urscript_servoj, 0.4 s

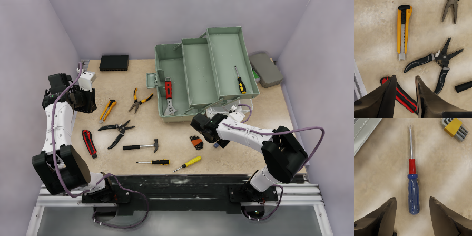R joints 47 89 55 -57 45 95, 239 -197 83, 46 -52 -72, -75 -66 -1, 44. L joints 20 81 68 -42 22 28, 337 377 184, 61 -17 -77, -27 -96 0, 28. Camera -161 15 972, 48 -1 -88, -1 -100 0
servoj([0.8189, 1.5617, 0.9517, -0.9912, 0.7910, 1.6616]) # right
rq_move(133) # right
servoj([0.3502, 1.4122, 1.1955, -0.7316, 0.3782, 0.4851]) # left
rq_move(178) # left

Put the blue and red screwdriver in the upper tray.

servoj([0.8168, 1.6171, 0.7740, -0.6802, 0.7884, 1.5585]) # right
rq_move(130) # right
